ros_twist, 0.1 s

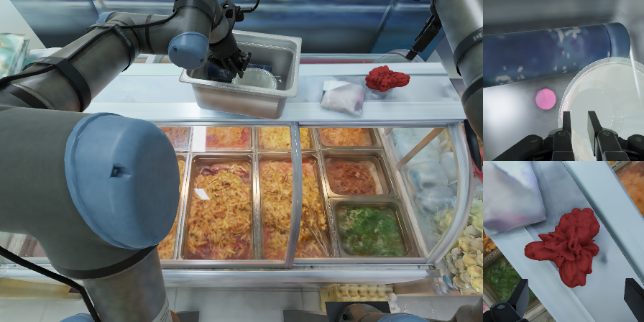R 727 -505 175, 6 7 -100, 82 -57 1, 87. L 700 13 112, 20 -31 -93, -34 -91 23, 18. Camera 72 3 665, 49 0 -87, 0 -100 0

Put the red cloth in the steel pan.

right_twist: {linear: {x: -0.001, y: 0.003, z: -0.009}, angular: {x: 0.00, y: 0.00, z: -0.10}}
right_gripper: {position: 0.087}
left_twist: {linear: {x: -0.001, y: 0.006, z: 0.024}, angular: {x: 0.00, y: 0.00, z: 0.00}}
left_gripper: {position: 0.019}
